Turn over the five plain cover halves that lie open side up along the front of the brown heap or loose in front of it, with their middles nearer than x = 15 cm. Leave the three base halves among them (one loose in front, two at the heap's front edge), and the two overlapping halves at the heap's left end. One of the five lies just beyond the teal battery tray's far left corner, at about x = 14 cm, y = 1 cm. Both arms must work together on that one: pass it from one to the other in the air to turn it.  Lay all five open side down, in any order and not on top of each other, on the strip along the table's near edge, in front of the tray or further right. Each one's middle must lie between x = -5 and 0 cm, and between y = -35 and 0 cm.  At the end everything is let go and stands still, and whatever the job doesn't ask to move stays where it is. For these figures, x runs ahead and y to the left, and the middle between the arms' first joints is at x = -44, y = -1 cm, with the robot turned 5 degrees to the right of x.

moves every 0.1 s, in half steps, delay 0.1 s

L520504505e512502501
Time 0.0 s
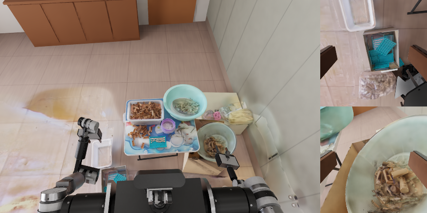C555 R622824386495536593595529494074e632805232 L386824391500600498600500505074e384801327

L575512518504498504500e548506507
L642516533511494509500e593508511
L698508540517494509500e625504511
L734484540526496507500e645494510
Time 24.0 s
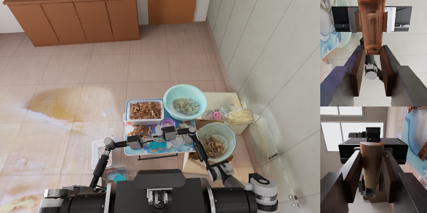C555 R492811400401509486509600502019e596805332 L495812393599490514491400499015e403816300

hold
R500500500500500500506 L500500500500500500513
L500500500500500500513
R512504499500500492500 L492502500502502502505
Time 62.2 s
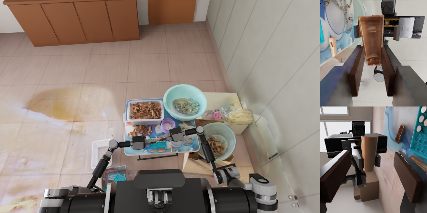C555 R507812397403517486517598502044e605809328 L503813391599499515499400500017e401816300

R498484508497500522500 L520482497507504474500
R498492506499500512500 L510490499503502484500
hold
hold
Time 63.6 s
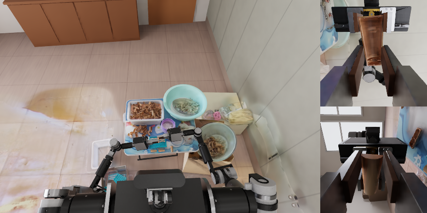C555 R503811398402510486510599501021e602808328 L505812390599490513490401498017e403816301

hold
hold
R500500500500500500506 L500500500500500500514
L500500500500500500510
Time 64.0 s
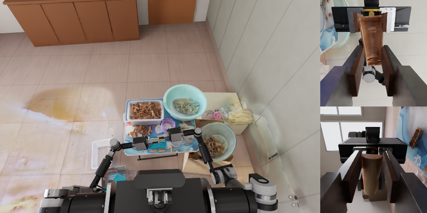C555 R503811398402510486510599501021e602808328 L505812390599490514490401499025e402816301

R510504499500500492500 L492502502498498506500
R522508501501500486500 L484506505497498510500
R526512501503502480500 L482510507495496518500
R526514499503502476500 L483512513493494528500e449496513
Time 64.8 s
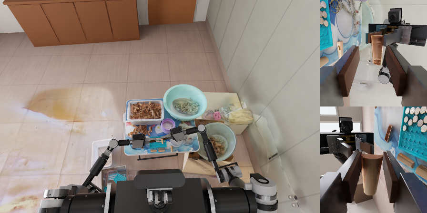C555 R512816397410541488541591504020e611808331 L498816395595525520524403509027e391813307

R526512499503502474500 L487510517494496530500
R526514497505500474500 L489510517493496528500
R524514499505500476500 L489510519491494528500
R524514499503500476500 L489508519491494528500
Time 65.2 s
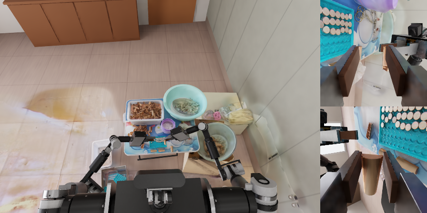C555 R517819396419558489558581506020e616806335 L496819399586547521544412517027e390810314

R524514499503502474500e521486525 L491508519493494528500
R524514499505502474500e519484527 L491510517493494528500
R526516499505500474500 L491510517493494528500
R524514499503500474500 L491508519491494528500
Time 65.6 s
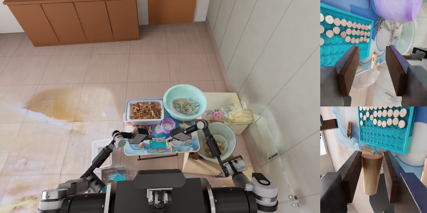C555 R523823395432573491573568508020e618803340 L493822402572566521562425524027e394805324

R522514499503500474500 L491508519491496528500
R522514497503502474500 L491510519493496528500
R522516497505502476500 L491510519493494528500e534468544
R522516499505500476500 L491510519491494528500
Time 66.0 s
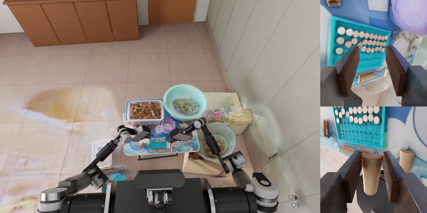C555 R527826395446584493583555508020e618800344 L491824405557580519574440530027e398799332

R522516497503500474500 L493510516491494528500
R522514497503500474500 L493510516493494528500
R522516499503500474500 L493510516491494528500
R520516499505502476500 L493510516491496528500e531450548
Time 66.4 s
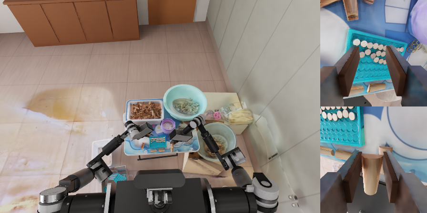C555 R533830394466594495593535509020e616797348 L488828409534593515585462538027e406791342

R510508499503502486500 L499504510497498516500e512466533
R508508500501500488500 L497504510497496514500
R514512499501500484500 L493512510495496520500
R512512497501500484500 L497508510495498518500
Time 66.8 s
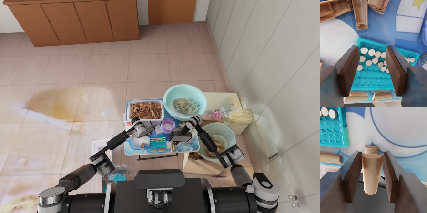C555 R535832393477597497597524509020e614795351 L487829411521597512588476541027e412783348

R510512497503500486500 L496506508495496516500
R510510499503500486500 L496506508495496516500
R510510499501502486500 L498508508497498514500
R508508500501502488500 L498506506497498512500
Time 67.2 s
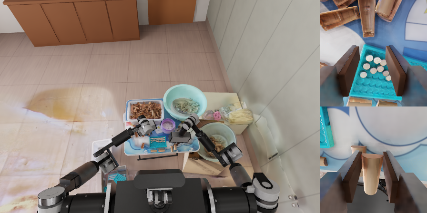C555 R537834393486599498599514509020e612794352 L487831413511599510589486543027e417778351

R506508500501500490500 L498506504497496512500
R506508500501500490500 L498506504497498512500
R506508500502500492500 L498506504497498510500
R504506500500500492500 L498504504498498508500
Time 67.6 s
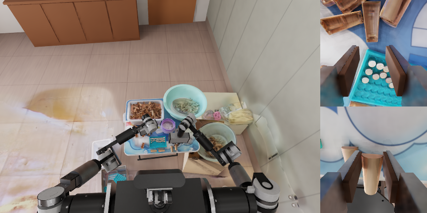C555 R539836393493600499599507509020e610793353 L486832414502600507589495545027e422774353

R504506500500500492500 L498504502498498508500
R504506500502500494500e486504493 L500504502498498506500
R504504500502502496500e485506491 L500502502498500504500
R500504498 L500502502
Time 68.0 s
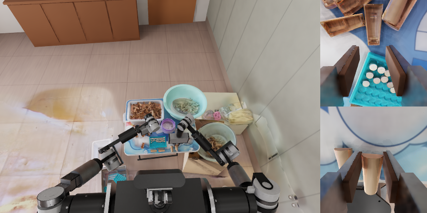C555 R540837393498600500600502509020e609793353 L485833414497600506589500546027e425771354

R500506500 L500504502
R500506500 L500504500
R502506500500500498500 L500504500
R502506500 L500504500
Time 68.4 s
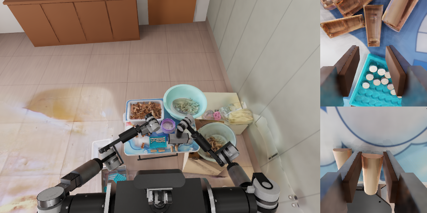C555 R540838393498600500600502508020e608793352 L486834414497600506589500546027e426771354

R502504500 L500504500
R502504500 L500504500
R502506500 L500504500
R502506500e491506490 L500504502
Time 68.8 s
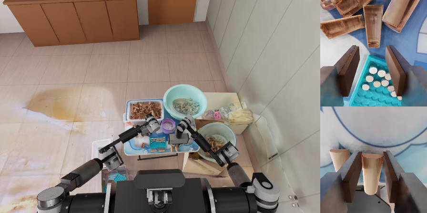C555 R540839393499600500600501509020e608794351 L485835415497600506589500546027e426771354

R502504498e489506491 L500504502
R500504498 L500504500
hold
hold
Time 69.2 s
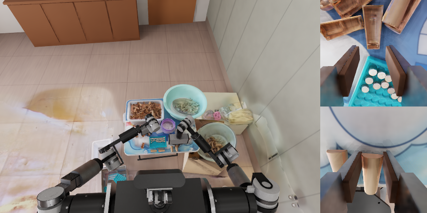C555 R540840393499600500600501509020e607795350 L485835415497600506589500546027e426771354

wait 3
R500504500 L500510502
R500506500 L500518502500498500500
R500504498 L500520502
R500504498 L500518502
R500506500 L500514500
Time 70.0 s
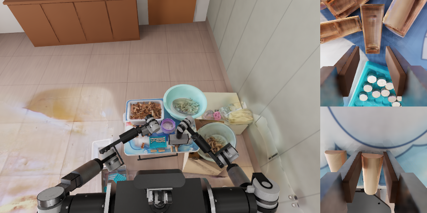C555 R540841393499600500600501509020e607795350 L485840415497600506589500546027e427771353

R500506500 L500512500
R500502500500500498514 L500506500500500502486
R500500500500500498509 L500502500500500502486
L500500500500500500494
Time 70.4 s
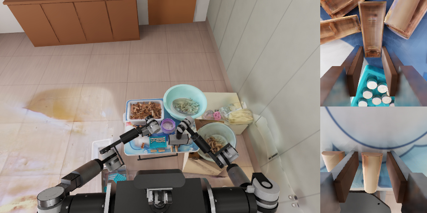C555 R540842393499600500600501509031e607795350 L485841415496600506589501546016e427772353

hold
hold
hold
hold
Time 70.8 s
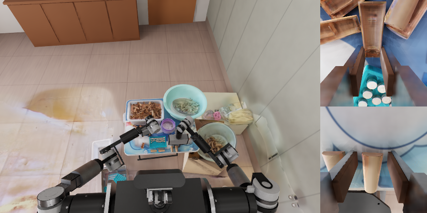C555 R540842393499600500600501509030e607795350 L485841415496600506589501546015e427771353

R500492500 L502490498
R500484500 L506478498
R496480502500500506500 L510476497503502488500
R494480504499498512500 L514478495507504478500
